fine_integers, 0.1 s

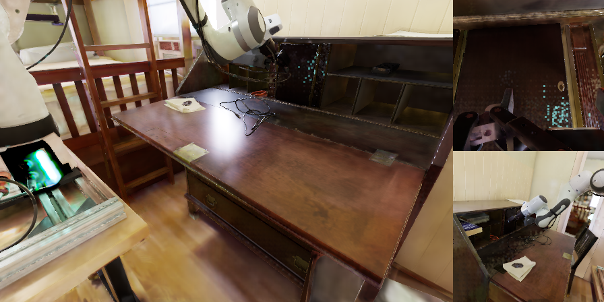R 793 -176 129, 72 -11 -69, 13 99 -1, 88. Camera -38 -641 274, 65 59 -48, 66 -75 -2
79278,-17572,12880,1510,23272,-827,8787

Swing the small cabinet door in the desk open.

79720,-18338,13394,1957,23016,-855,8772
